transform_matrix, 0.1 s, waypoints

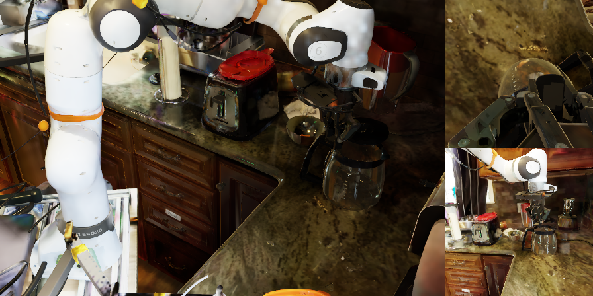R 599 27 206, -1 1 -100, -28 96 1, 31. Camera 202 -937 902, 10 81 -58, 99 -13 0
matrix: -0.959 -0.284 -0.006 0.599 -0.284 0.959 0.005 0.027 0.004 0.006 -1.000 0.206; gripper: 0.031

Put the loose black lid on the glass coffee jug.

matrix: -0.961 -0.277 -0.003 0.599 -0.277 0.961 0.001 0.028 0.003 0.002 -1.000 0.207; gripper: 0.000
